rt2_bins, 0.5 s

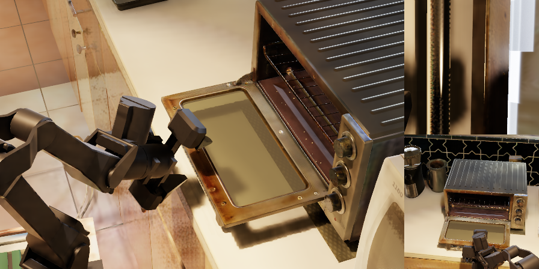R 256 193 73, 76 41 -51, 53 7 84, 85. Camera 73 -652 902, 17 73 -67, 97 -23 0

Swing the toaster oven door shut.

0 143 136 118 127 129 128 5
